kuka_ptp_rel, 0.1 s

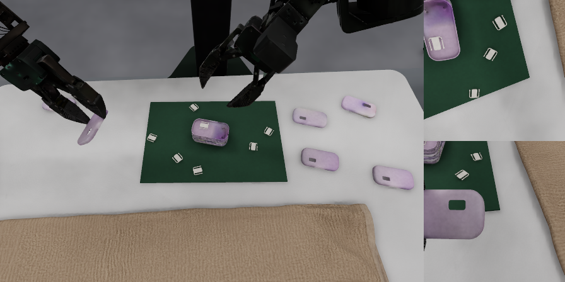R joints -78 -76 94 -100 -138 43 -18, 419 -256 120, 24 51 -83, -11 -83 -54, 46. L joints -80 47 -92 -108 135 38 34, 388 -4 141, 10 -54 -83, -41 -79 46, 62. Camera 715 -23 559, -47 1 -88, 4 100 -1

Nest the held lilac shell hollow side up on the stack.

R: PTP_REL {A1 0.37, A2 -0.52, A3 -0.03, A4 -1.02, A5 0.63, A6 -0.37, A7 1.07}
R: GRIP(36.1)
L: PTP_REL {A1 1.31, A2 1.14, A3 1.27, A4 -0.60, A5 -1.10, A6 0.15, A7 -0.97}
L: GRIP(62.3)
